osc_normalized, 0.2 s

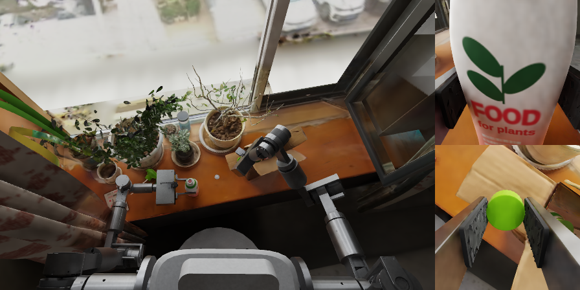R 486 -90 253, 26 16 -95, 78 -62 11, 30. L 411 133 89, 8 -99 -11, -100 -8 0, 57. Camera 71 20 1309, 42 0 -91, 1 -100 1

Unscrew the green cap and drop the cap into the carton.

[0.069, -0.392, 0.025, 0.039, -0.032, -0.315, 1.00, 0.000, 0.000, 0.000, 0.000, 0.000, 0.000, 0.62]
